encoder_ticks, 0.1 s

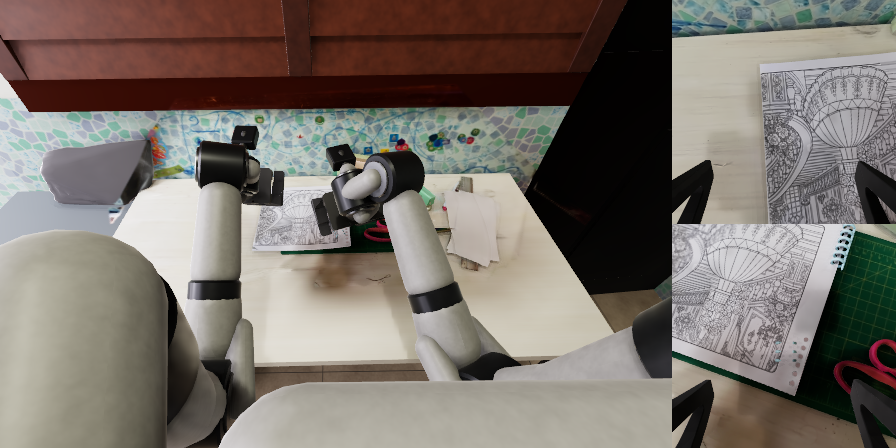R joints 3 -13 -28 -118 5 89 19, 530 42 100, 55 20 -81, 35 -94 0, 88. L joints -3 5 3 -125 -13 83 -22, 595 221 108, 67 -6 -74, -8 -100 1, 89. Torso joints 560. Base. Camera 62 60 555, 70 0 -71, -1 -100 -1
2077,1899,1725,705,2108,3064,2263,88,2019,2105,2083,629,1903,2995,1796,89,560,0,0,2048

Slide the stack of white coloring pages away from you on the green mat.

2077,1899,1726,707,2108,3065,2264,90,2019,2105,2083,629,1903,2993,1796,90,560,0,0,2048
